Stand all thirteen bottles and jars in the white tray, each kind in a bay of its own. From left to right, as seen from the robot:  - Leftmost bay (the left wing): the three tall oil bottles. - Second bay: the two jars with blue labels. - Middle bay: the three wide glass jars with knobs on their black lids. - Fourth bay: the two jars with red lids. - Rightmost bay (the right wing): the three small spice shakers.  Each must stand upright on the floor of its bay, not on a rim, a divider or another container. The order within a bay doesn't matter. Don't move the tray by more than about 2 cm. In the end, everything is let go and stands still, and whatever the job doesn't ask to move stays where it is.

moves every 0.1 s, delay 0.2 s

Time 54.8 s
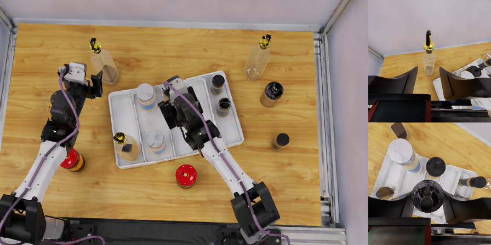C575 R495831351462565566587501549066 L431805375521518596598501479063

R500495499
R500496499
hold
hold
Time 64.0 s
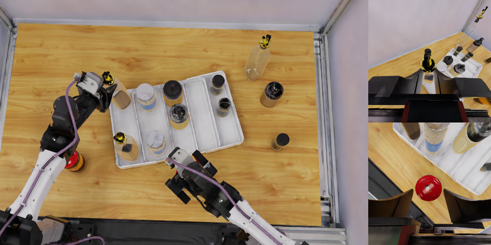C575 R503835295452576543568501573087 L449799362552520583585499447029

R495511505 L500522499501500499490
R496509504 L499520500
R495506504 L498516500
R495504504 L498513500
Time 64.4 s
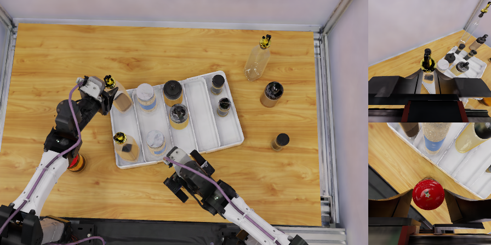C575 R502840296453577543568501573087 L449805362552519583585500448029

R495501504 L498510500
R496500503 L498509500
R497499503 L498509500
R498500503 L498510499
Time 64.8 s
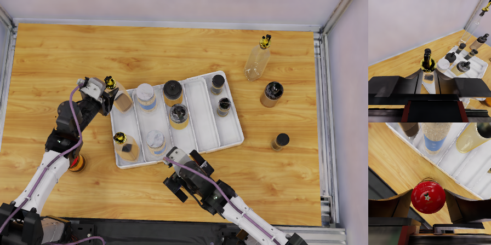C575 R502842297453577543568501573087 L449807362552519584585500448029

R498500502 L498510499
R498500502 L498509499
R499500501500500500466 L498505500499499500538
R499500501500500500466 L499501501500500500538
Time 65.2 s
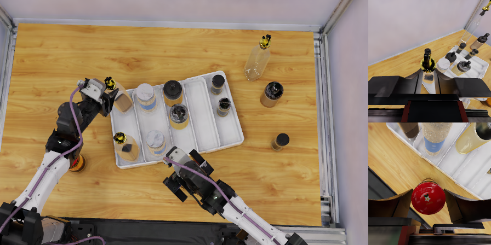C575 R501842297452576544568501573087 L449808361551518584585500448029

R500500500500500500476 L499503500498500500530
R500500500500500500488 L498514497493500502500
R500499500500500500488 L499519495492500502500
R500499500500500500488 L499519495491500502500
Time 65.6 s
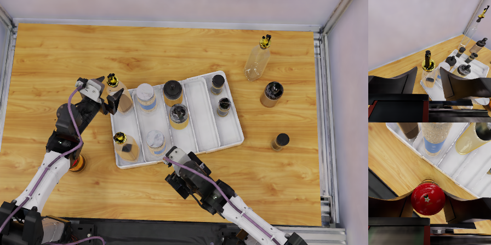C575 R501842297452576544568501573067 L449804363552511585585502448066

L499518495492500502500
R496481504502500503490 L494524488490500503500
R491462508505500506490 L490527481489501503500
R495448507504501505490 L484520469490502503500
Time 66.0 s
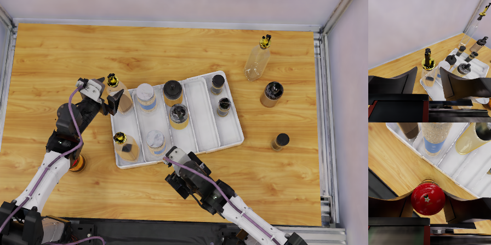C575 R501842297452576544568501573067 L449806362552514585585501448066

R498435506504501505490 L480511458492503502500
R498417515505500507490 L476503453494502501500
R500407521506499507490 L476501452495502501500
R508402537507502508490 L472512452491499503500
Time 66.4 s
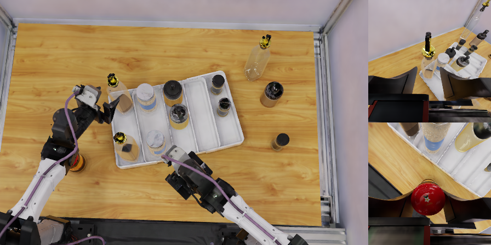C575 R502836296455579541569501573067 L444808355551520583585499448066

R513406548507504507490 L469524452486496504500
R520420562506511505490 L457538444479488507513
R525429570506517504490 L447547436475482510513
R528439578506527504490 L443556431473475510519
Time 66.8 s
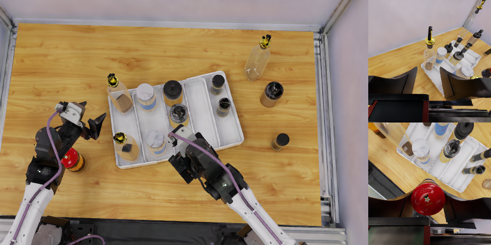C575 R505811309455576547574502567067 L435804341549521585587498451068

R530444583507535504490 L443562429471471510510
R526453584507540504490 L452561437474473508507
R525462584507544503490 L458556444478475506500
R518474574506540503490 L468548456484482505500
